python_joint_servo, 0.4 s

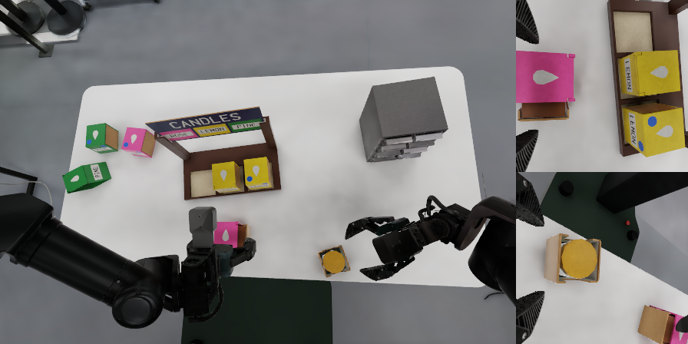R joints -96 -66 144 -77 -32 -42 52, 298 -312 52, -26 59 -76, 92 40 0, 76. L joints 86 165 50 -128 145 -38 69, 327 -7 72, 37 0 -93, 2 -100 1, 95. Camera 305 -201 861, 24 16 -96, 4 -99 -15
right.servo_j([-1.675, -1.154, 2.515, -1.341, -0.564, -0.737, 0.905])
right.gripper.move(0.076)
left.servo_j([1.502, 2.871, 0.871, -2.234, 2.530, -0.659, 1.204])
left.gripper.move(0.095)

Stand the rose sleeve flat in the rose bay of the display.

left.servo_j([1.562, 2.864, 0.874, -2.158, 2.491, -0.610, 1.195])
